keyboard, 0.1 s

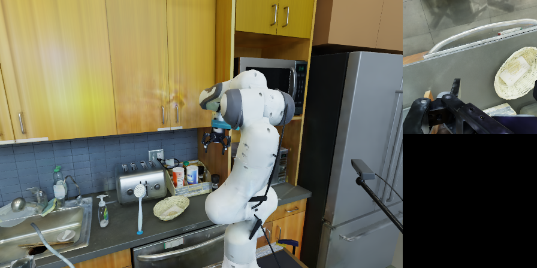R 68 363 1093, -15 98 -13, -97 -17 -15, 87. Camera 899, 0 23 97, 100 0 0

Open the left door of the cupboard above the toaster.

> a3 r5 w12 i3 e1 l1
